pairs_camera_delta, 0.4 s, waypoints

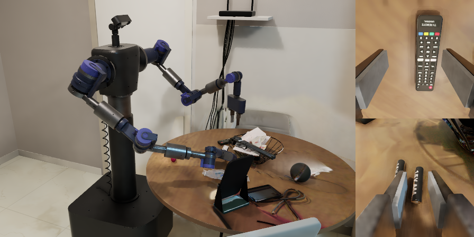R 290 226 1899, 41 23 88, 86 22 -46, 21. L 376 23 2151, 0 94 35, 44 31 -84, 52. Camera 887, 0 -94 -34

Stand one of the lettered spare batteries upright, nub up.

R: rotation rx=-0.4 ry=+0.2 rz=-0.1 grip=-19 | L: position x=+0 y=+0 z=+0 rotation rx=+0.3 ry=-0.3 rz=-0.1 grip=-1
